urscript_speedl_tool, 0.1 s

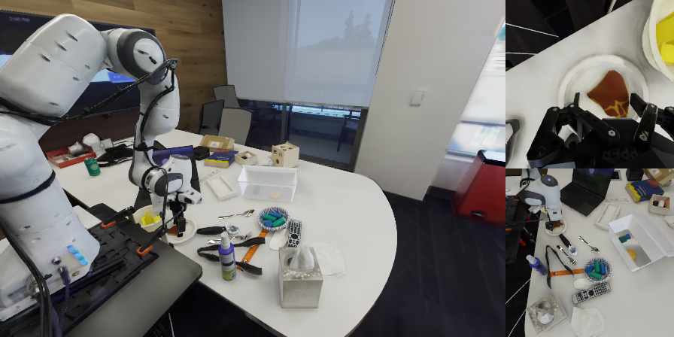R -342 639 664, -19 98 -10, -49 0 87, 86. Camera 654, -1 46 89, 100 2 0

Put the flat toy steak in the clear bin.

speedl(in_tool([0.001, -0.003, 0.004, 0.00, 0.00, 0.00]), a=5)
rq_move(5)
